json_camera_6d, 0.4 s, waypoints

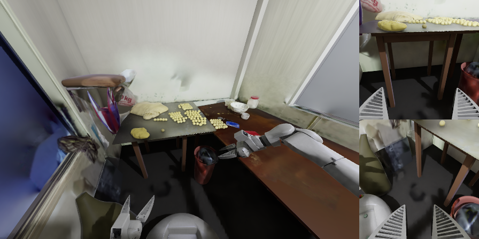R 274 226 660, -61 48 63, 42 -48 77, 45. L -205 423 538, 1 -14 99, 100 0 -1, 119. Base. Camera 647, 0 -84 -54
{"right": {"position": [0.274, 0.226, 0.660], "rotation": [-0.672, -0.735, -0.090, 0.421, -0.479, 0.770], "gripper": 0.045}, "left": {"position": [-0.205, 0.423, 0.538], "rotation": [-0.004, -0.990, -0.144, 1.000, -0.002, -0.015], "gripper": 0.119}, "base": [0.000, 0.000, 0.000]}

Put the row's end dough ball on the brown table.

{"right": {"position": [0.278, 0.222, 0.662], "rotation": [-0.679, -0.728, -0.096, 0.419, -0.492, 0.763], "gripper": 0.045}, "left": {"position": [-0.205, 0.424, 0.537], "rotation": [-0.004, -0.990, -0.144, 1.000, -0.002, -0.015], "gripper": 0.119}, "base": [0.000, 0.000, 0.000]}
